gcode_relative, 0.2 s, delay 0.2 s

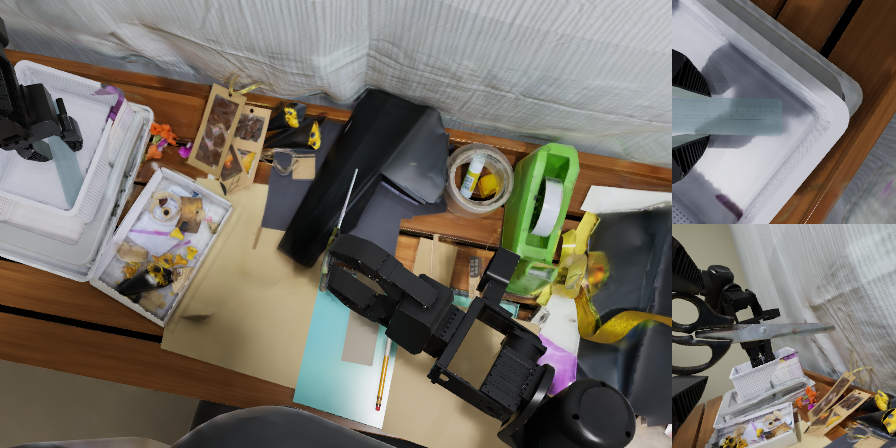R 272 68 234, 27 96 -10, -34 0 -94, 68. L 330 495 78, 0 0 -100, 61 -79 0, 31. Camera 159 27 1021, 19 6 -98, 30 -95 0

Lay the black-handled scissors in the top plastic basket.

T1 G91 G1 X0.0 Y0.0 Z0.0 A0.0 B0.0 C0.0 S51.6
T2 G91 G1 X-0.2 Y-1.1 Z9.7 A-0.1 B0.1 C0.0 S41.0
